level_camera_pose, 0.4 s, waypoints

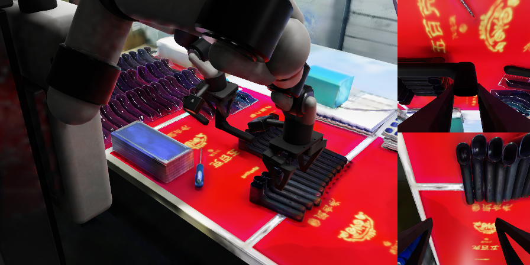R 193 510 681, 0 100 -2, 70 1 72, 90. L 61 527 994, 18 97 17, -72 1 70, 31. Camera 631, 0 51 86, 100 0 0
R548628420500600498570501572090 L515632498518597517428501570031

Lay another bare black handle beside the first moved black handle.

R548628420500600498570501572089 L493632532521597515443500582000
